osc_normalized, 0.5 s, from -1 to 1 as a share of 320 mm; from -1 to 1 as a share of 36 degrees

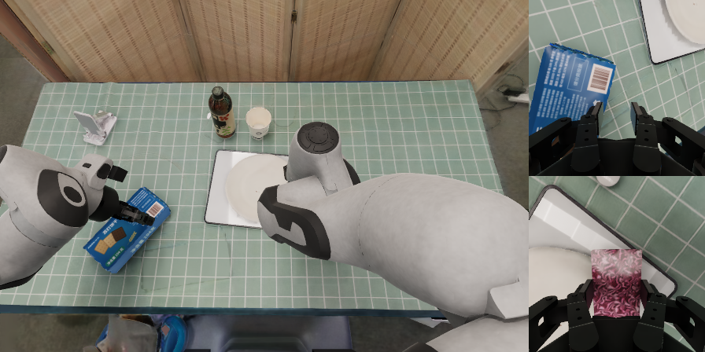R 480 -114 53, 0 0 -100, -85 -53 0, 51. L 414 271 106, -3 -36 -93, -35 -87 35, 32. Camera 224 -33 853, 37 1 -93, 0 -100 -2

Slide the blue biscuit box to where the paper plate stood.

[0.105, 0.275, -0.012, 0.000, 0.000, 0.000, 0.74, -0.277, 0.357, -0.034, 0.378, -0.267, -0.356, -0.22]
